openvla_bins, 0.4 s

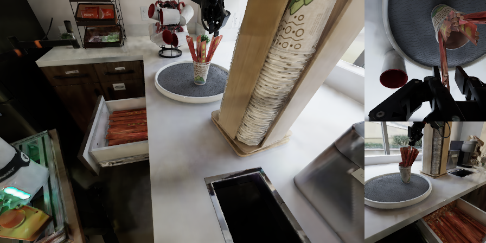R 126 -358 587, 19 45 87, -55 -69 47, 24. Camera 416, 1 -73 -68

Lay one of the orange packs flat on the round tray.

130 133 137 128 128 127 72
